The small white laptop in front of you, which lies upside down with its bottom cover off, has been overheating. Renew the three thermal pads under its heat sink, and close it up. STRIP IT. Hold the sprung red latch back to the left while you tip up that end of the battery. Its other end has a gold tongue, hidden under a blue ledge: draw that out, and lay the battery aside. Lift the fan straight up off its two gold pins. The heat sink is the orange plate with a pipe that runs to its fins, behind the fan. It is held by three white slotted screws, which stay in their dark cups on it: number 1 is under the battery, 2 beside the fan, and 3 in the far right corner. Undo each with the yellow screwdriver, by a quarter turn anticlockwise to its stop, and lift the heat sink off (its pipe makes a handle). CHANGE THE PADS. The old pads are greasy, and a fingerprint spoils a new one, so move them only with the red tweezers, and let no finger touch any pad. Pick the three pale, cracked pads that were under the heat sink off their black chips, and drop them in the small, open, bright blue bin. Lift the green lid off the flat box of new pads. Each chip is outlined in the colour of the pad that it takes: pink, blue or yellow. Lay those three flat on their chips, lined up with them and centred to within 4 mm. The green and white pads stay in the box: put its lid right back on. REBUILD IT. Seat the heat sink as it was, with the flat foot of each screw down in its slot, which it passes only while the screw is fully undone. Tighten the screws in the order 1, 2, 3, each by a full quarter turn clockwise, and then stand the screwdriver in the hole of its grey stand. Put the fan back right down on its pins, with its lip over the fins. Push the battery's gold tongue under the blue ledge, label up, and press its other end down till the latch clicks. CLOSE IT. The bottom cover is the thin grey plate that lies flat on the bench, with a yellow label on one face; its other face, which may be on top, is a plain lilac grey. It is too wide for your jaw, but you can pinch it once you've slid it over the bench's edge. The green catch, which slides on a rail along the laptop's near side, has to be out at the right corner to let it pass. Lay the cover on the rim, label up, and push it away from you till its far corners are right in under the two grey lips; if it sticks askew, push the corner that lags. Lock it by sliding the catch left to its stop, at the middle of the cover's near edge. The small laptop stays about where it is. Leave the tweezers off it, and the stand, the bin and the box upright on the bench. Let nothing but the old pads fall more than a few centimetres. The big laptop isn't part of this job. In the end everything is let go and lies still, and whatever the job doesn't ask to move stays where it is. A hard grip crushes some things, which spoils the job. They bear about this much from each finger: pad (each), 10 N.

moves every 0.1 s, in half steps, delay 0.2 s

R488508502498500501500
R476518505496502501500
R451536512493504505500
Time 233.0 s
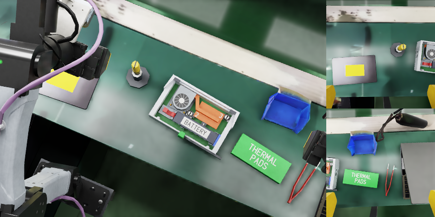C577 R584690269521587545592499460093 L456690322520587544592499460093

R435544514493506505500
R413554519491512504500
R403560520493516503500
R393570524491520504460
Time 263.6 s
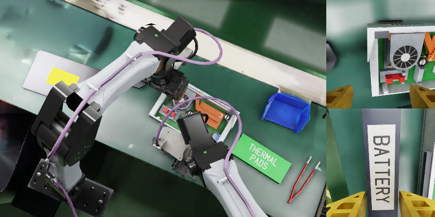C577 R512760274480597513550499587030 L500748316512599492585486449056

R511544485491504493490
R512538482491504493490
R514536480491504493490
R514534480491504493490
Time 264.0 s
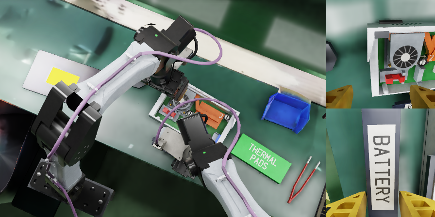C577 R511762275479597514550498587030 L500748316512599492585486449056

R515534477490504491490
R515532477490504491490
R514528480491504493490
R508518486493504494490
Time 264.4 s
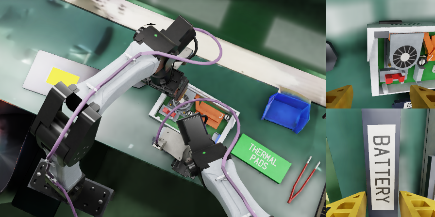C577 R512764274480597513551499586030 L500747316512599493585486449056

R503508497
hold
hold
hold
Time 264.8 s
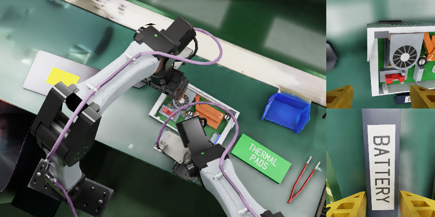C577 R513767272483598510552500585030 L500747316512599493585486449056

hold
R500500500500500500514
R500500500500500500507
hold
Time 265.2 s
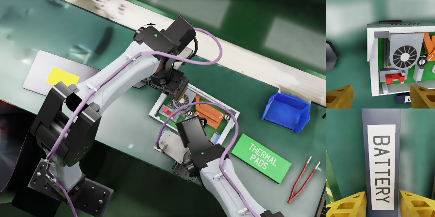C577 R513767272483598510552500585032 L500747316512599493585486449056

hold
hold
hold
hold
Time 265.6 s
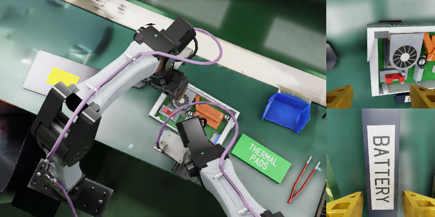C577 R513767272483598510552500585037 L500747316512599493585486449056

R499488498
R499478498
R499464498
R500452500
R499424503
R498400505
R503388503503504501500
R512388493498508501500
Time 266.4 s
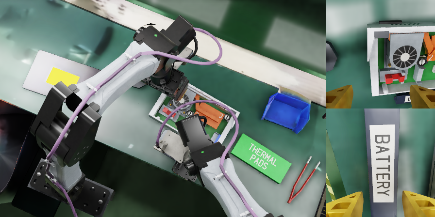C577 R513761273483598510552500585037 L500747316512599493585486449056

R546416476493530498500
R577440462489550498500
R611462453484574498500
R628474448481590496500
